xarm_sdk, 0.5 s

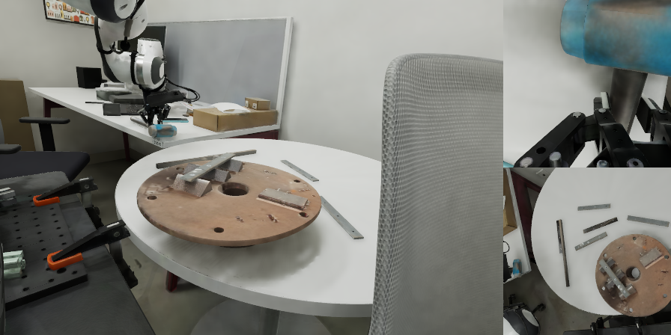R 511 651 26, 12 25 -96, -98 -13 -16, 27. Camera 150 -499 298, 57 75 -34, 81 -58 9
arm.set_servo_cartesian([510.8, 651.5, 25.7, -170.7, 13.0, -80.3])
arm.set_gripper_position(270)

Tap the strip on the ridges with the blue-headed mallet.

arm.set_servo_cartesian([520.0, 670.9, 24.3, -165.3, 13.2, -75.7])
arm.set_gripper_position(469)
